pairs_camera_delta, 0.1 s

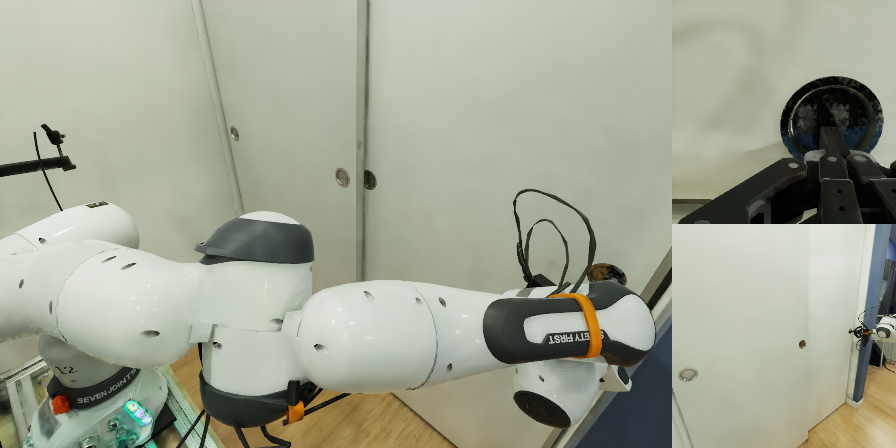R 521 111 658, 73 -40 56, -3 -83 -55, 0. Camera 511, -2 -83 -56

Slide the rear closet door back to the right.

position x=+11 y=-8 z=+1 rotation rx=+0.3 ry=-1.3 rz=-0.6
